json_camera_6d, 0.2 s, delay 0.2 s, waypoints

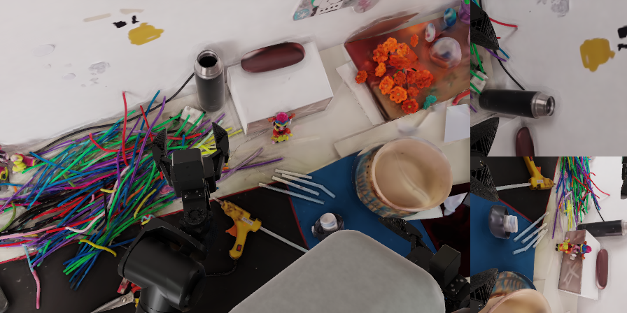R 277 165 898, -57 -44 69, 76 -60 25, 92. L -96 -68 850, -13 -78 61, 99 -13 5, 92. Camera 1004, 0 -26 -97
{"right": {"position": [0.277, 0.165, 0.898], "rotation": [-0.304, -0.665, -0.682, 0.761, -0.600, 0.246], "gripper": 0.092}, "left": {"position": [-0.096, -0.068, 0.850], "rotation": [-0.042, -0.612, -0.790, 0.990, -0.132, 0.049], "gripper": 0.092}}

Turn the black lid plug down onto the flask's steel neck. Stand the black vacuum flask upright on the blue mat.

{"right": {"position": [0.267, 0.172, 0.916], "rotation": [-0.310, -0.664, -0.681, 0.764, -0.600, 0.237], "gripper": 0.092}, "left": {"position": [-0.081, -0.093, 0.872], "rotation": [-0.036, -0.627, -0.778, 0.993, -0.112, 0.044], "gripper": 0.092}}
